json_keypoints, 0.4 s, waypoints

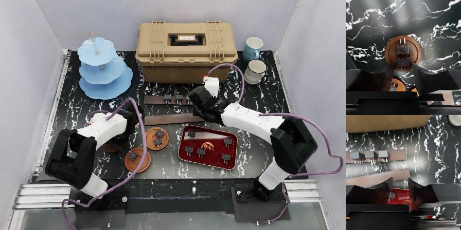R 339 -114 93, 71 -11 -70, -14 -99 2, 47. L 239 262 33, 21 53 -82, 93 -37 0, 54. Camera -164 50 946, 49 -3 -87, -5 -100 0
{"right": {"points": [253.9, -100.4, 176.4, 343.6, -81.0, 92.1, 334.4, -147.2, 93.7]}, "left": {"points": [213.2, 197.7, 130.7, 273.3, 247.9, 32.5, 204.3, 275.6, 32.6]}}

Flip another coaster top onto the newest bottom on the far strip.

{"right": {"points": [98.9, -158.2, 163.8, 192.7, -144.3, 82.9, 177.3, -209.6, 81.7]}, "left": {"points": [213.3, 197.7, 130.9, 273.7, 247.8, 32.6, 204.1, 275.7, 32.7]}}
